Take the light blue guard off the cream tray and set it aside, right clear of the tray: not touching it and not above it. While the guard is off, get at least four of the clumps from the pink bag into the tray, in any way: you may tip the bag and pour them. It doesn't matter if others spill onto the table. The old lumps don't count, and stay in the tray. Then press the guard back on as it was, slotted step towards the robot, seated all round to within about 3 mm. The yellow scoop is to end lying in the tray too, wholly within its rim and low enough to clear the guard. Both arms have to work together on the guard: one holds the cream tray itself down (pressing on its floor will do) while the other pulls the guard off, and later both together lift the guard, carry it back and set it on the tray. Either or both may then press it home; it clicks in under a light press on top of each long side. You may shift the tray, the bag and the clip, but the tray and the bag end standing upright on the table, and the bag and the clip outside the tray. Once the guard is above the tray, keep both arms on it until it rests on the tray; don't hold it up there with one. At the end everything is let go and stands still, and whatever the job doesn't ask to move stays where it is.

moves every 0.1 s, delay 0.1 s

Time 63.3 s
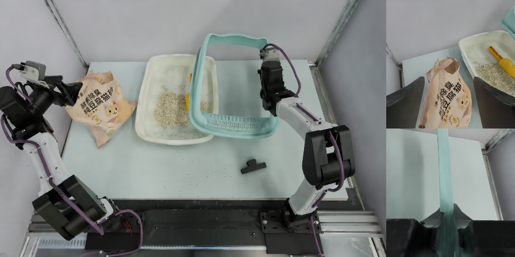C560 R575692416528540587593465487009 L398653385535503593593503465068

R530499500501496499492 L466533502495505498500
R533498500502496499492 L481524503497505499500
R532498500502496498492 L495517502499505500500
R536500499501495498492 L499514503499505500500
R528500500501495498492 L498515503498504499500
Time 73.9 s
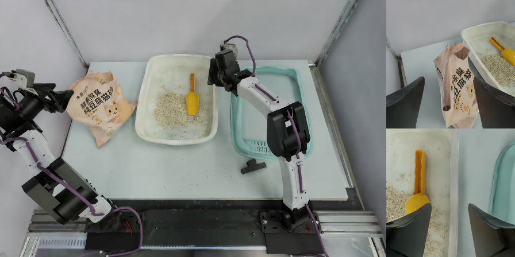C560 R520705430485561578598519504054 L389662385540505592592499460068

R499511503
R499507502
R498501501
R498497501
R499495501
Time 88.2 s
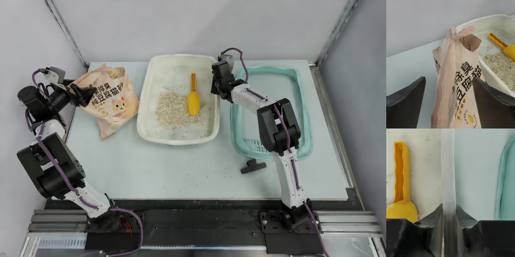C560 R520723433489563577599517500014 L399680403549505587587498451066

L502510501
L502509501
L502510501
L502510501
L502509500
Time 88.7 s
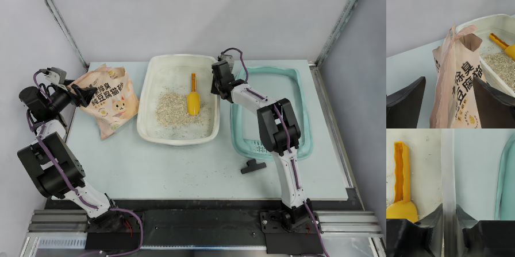C560 R520723433489563577599517500014 L400682404549505587587499451066

L500505500
hold
hold
hold
L500500500500500500460
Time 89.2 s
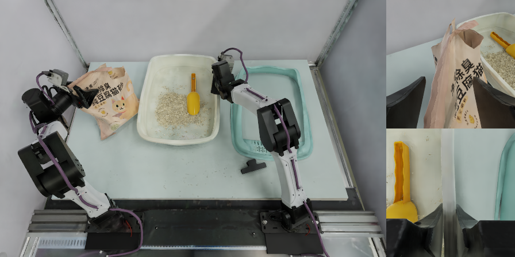C560 R520723433489563577599517500014 L400683404548505588588499452066

L500500500500500500460
L500500500500500500460
L500500500500500500472
L501500500500500499477
L501500499500501499479
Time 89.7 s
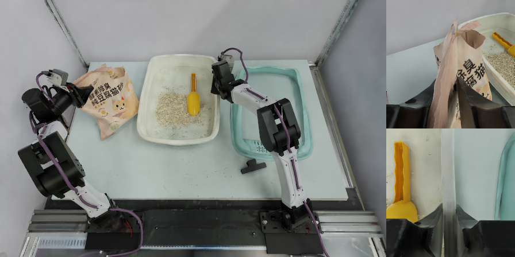C560 R520723433489563577599517500014 L399683404547505588588499453022

L501500499500501500479
L501500499499501500479
L501492499
L501483499
L499469496499500499490
L497455492500499499490
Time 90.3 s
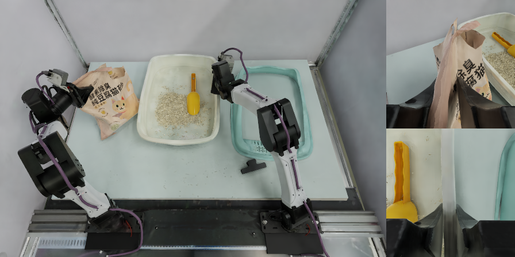C560 R520723433489563577599517500014 L399683404547506588588498453022

L490450480501495500490
L485446469504493502490
L483444467507492504490
L482452468510492507490
L488458472512494508490
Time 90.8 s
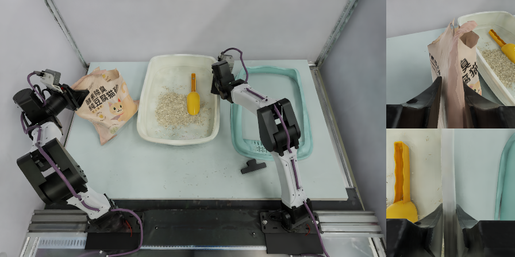C560 R520723433489563577599517500014 L395682398542513590590487459021

L494462476513497509490
L497461483513499509490
L498466489513500509490
L500470494512502509490
L500473495512502509490
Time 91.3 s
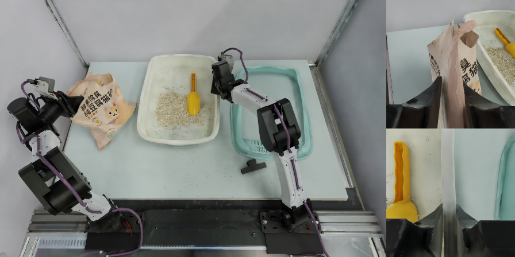C560 R520723433489563577599517500014 L393682392537512592593487465020

L501476495512502508490
L501479495511502508490
L501481495510502508490
L500484495509502508490
L500486495508502507490
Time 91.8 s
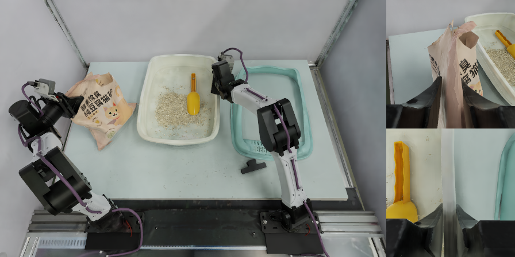C560 R520723433489563577599517500014 L393682392536509593593490465020

L500486496507502507490
L500486496507502507490
L500486496506502506490
L500486496506502506490
L500486496506502506490
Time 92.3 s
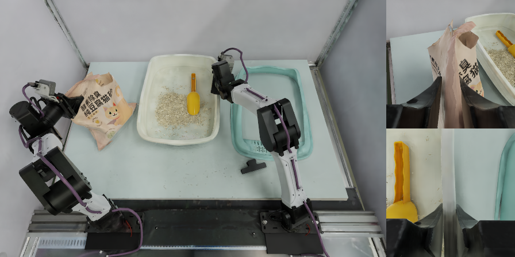C560 R520723433489563577599517500014 L393682391536508593593491464020

L500486496506502506490
L500486496506502506490
L500486496505502506490
L500487497505501505490
L500487498505501505490
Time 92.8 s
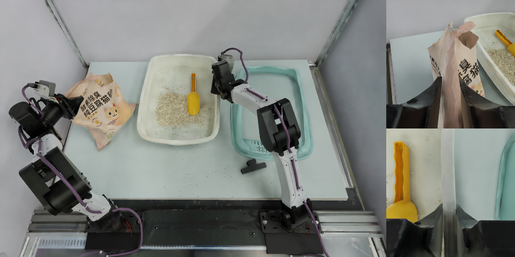C560 R520723433489563577599517500014 L393682391537507592593493463020

L500487500504500504490
L500488501504500503490
L499489501503499503490
L498489502503499502490
L498489502503499502490
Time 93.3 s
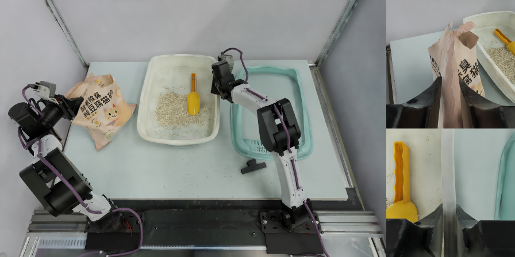C560 R520723433489563577599517500014 L393681390539507592592495462020

L498490502503499502490
L498490502502499501490
L498491502502499501490
L498491502
L498492502
L498492502
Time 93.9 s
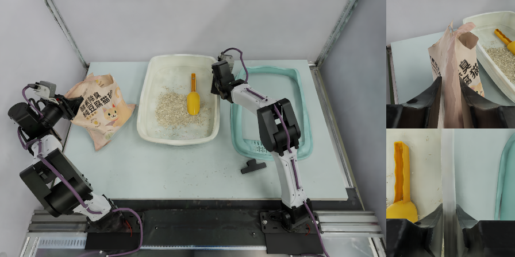C560 R520723433489563577599517500014 L393681390539507592592496462020

L498493502
L498493502
L498493502
L498493502
L498494502
L499495502
L500497501
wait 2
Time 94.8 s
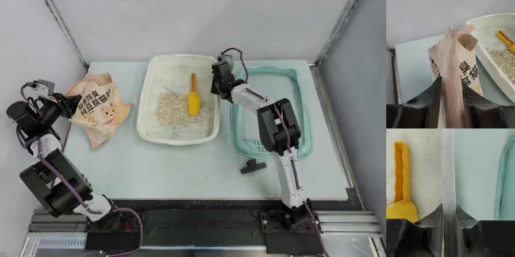C560 R520723433489563577599517500014 L392679391537506593593498463020

hold
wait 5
L510499498501502504490
L518497497501503507490
L531495495502504513490
L542495493502505517490
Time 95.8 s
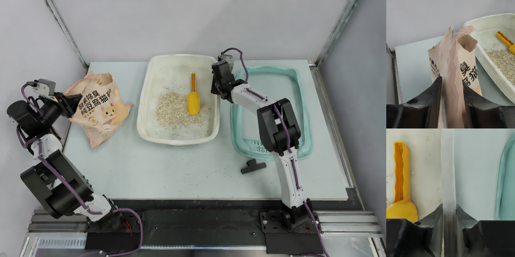C560 R520723433489563577599517500014 L395677390538505592592501462020

L546500491501506520490
L547506490499505520490
L545512490498505521490
L543515492498505522490
L539515493499505525490
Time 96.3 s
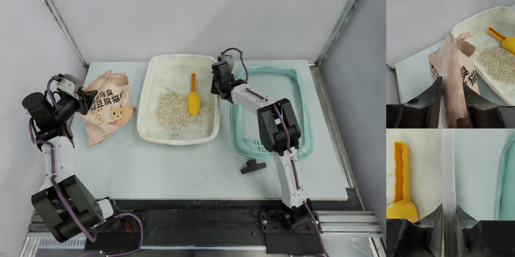C560 R520723433489563577599517500014 L415669388545510589586524454019

L536515495499505527490
L532515497500506528490
L530514499500506530490
L529514500500507531490
L529514501501508533490
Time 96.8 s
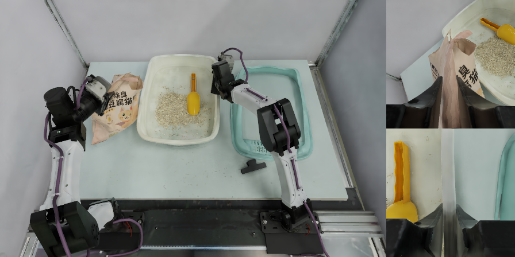C560 R521723433489563577599517500014 L430667386546521586574545450018

L530515500501510534490
L532516499501512535490
L534519498500514535490
L535520498500515536490
L537523498500517536490
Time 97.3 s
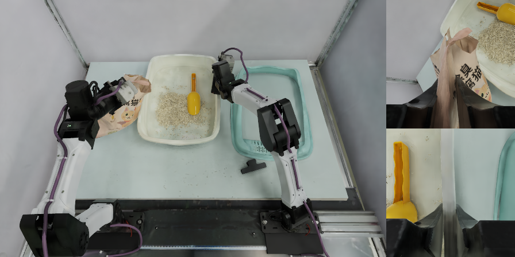C560 R521723433490563577599516500014 L439667385544533584555564446018

L540525499499519536490
L542529501499520537490
L543532501498521538490
L544536501498521539490
L545540500497522540490
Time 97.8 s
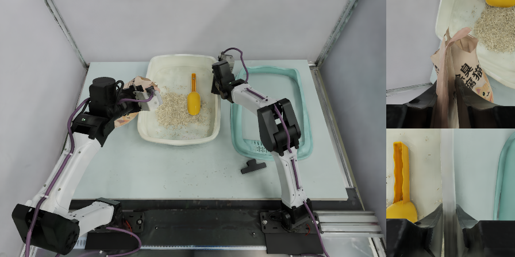C560 R521723433490563577599516500014 L451669383540547579527576441018

L545543500496523540490
L545546499495524541490
L545551498494525542490
L544555497493526543490
L543559496492526543490
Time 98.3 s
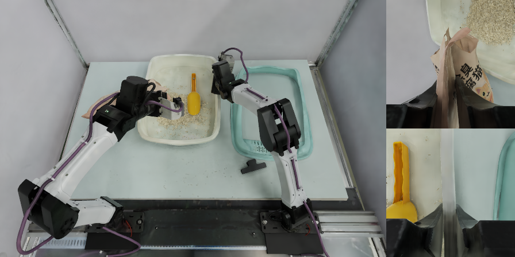C560 R521723433490563577599516500014 L464673383532560574496578438018

L541564495490526544490
L537571494489526546490
L532577492487525548490
L520571490488521541490
L515574489487520541490
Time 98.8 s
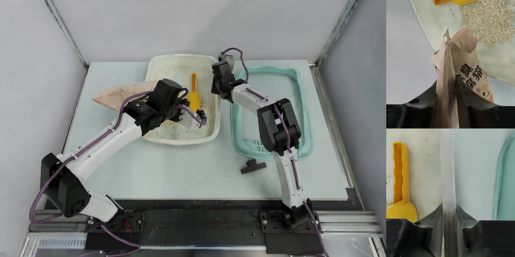C560 R521723433490563577599516499014 L477681385523569569466572439018

L511576487486519540490
L509571487486518537490
L508574487486519538490
L503567485485518533490
L502569484485517534490
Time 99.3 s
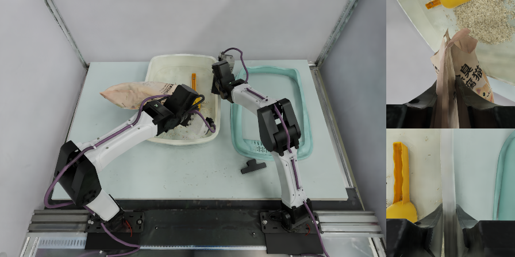C560 R521723433490563577599516499014 L482687386514572568453566441018

L502571484484517535490
L502572484484517535490
L501572484484517535490
L499571483483517534490
L498569482483516533490
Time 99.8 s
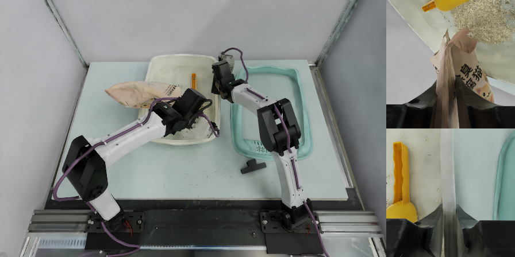C560 R521723433490563577599516499014 L485691387508572569447561442018

L497569482482516533490
L497570481482516533490
L496568481482516532490
L494566479482516531490
L493563479482515529490
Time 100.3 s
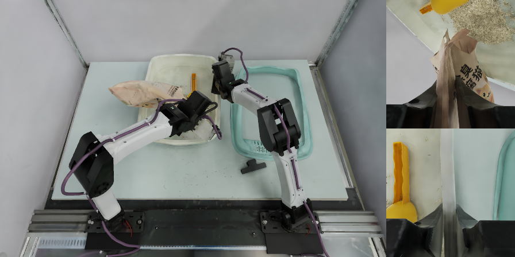C560 R521723433490563577599516499014 L486694387504573569442558442018

L492562479482515528490
L492561479482515528490
L492561479482515528490
L491560479482514528490
L488554480483512525490
